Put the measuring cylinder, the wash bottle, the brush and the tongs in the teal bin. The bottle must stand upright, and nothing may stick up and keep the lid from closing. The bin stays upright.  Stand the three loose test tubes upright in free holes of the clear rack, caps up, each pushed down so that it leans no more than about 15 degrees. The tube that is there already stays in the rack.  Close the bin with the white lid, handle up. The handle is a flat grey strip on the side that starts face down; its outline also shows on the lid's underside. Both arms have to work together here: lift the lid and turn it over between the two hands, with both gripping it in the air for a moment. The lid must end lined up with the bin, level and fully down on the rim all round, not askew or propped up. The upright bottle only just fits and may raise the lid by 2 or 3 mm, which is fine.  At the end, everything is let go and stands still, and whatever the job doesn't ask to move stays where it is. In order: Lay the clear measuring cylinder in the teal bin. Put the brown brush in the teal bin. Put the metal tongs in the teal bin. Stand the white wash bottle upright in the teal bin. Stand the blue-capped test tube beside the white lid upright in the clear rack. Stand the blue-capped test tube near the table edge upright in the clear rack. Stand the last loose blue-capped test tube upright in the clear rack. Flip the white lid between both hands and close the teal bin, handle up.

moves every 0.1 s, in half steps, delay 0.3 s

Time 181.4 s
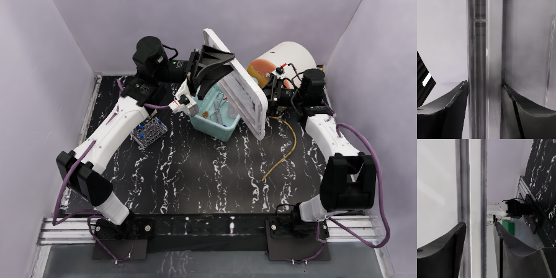C560 R528658375403507522509599506033 L515612367597490479512599505037

L501504502
L501504502
L501504502
L501504502
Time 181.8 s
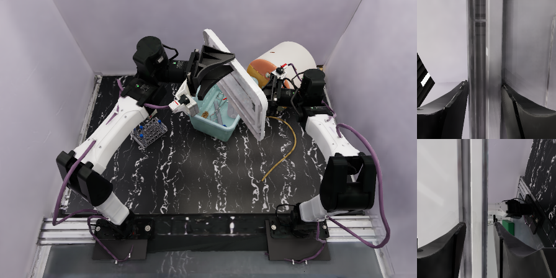C560 R528658375403507522509599506033 L515613367597490479511599505037

hold
L501504502
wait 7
R489502495498498501500
R480502489498494501500
R482502491498494501500
R479498487503492501500
R482498491503494501500
R480498489503494501500
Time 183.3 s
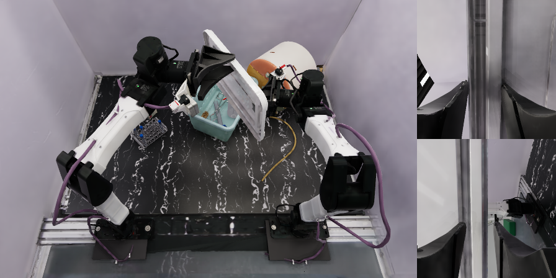C560 R527659374402507521508600504033 L515613367597490479511599504037

R484498491503494501500
R486500493
R486498493504496499500
R483500490504494499500
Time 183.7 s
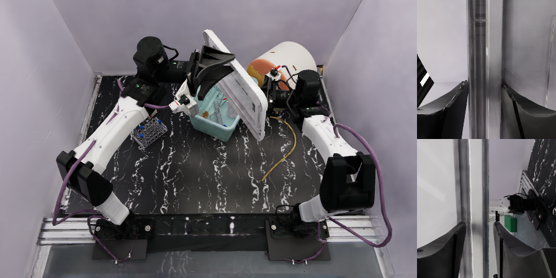C560 R525659372402507517508600504033 L515613367597490479511599504037

R483498490504494499500
R488498493
R491498494
R491498494
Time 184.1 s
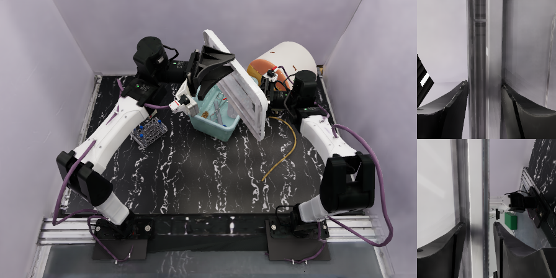C560 R523659371401507516508600504033 L515613367597490479511599504037

R491498494
R491498494
R491498494
R492498496
R492498496
R495498496
R495498496
R496498498 L500496500
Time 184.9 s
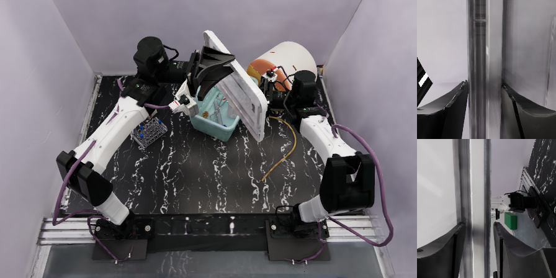C560 R522659371401507515508600504033 L515614366597491478510599503037

R496498498 L500496500
R496496498500498500467 L499496503
R496496498500498500467 L500496500
R498494497500498500477 L501496502
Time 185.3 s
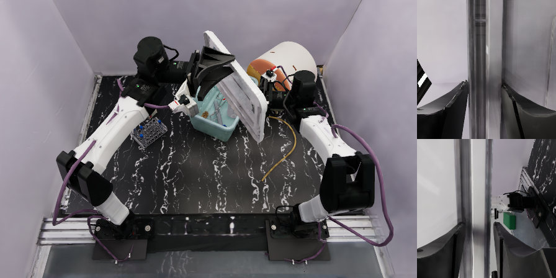C560 R522659371401507515508600505033 L515614366597491478510599503037

R498494497500498500480
R498494497500498500480
R498494497500498500480
R498494497
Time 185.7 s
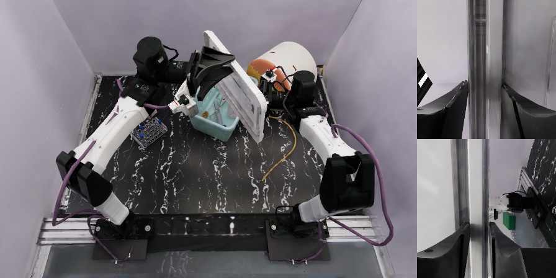C560 R522660371401508515509599505022 L515613366597490478510599503037

R498494497
R498494497
R498494497
R498494497
R498494497
R498494497
R498494497
R498494497 L501498502502500499522
R498494497 L501498502502500499522
R498494497 L501498502502500499521
R507492503 L502506503
R509490506 L502508503494500502500
R509490506 L502508503492500503500
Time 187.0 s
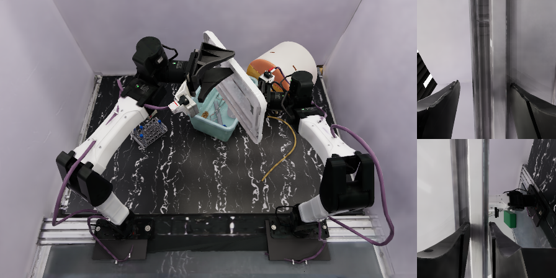C560 R521660370401508513509600504022 L515612366597490478512599506056

R509492506 L502510503493500504500
R509494506 L502512503493500504500
R508496504 L502510503493500504500
R507496503 L477512487493502504500
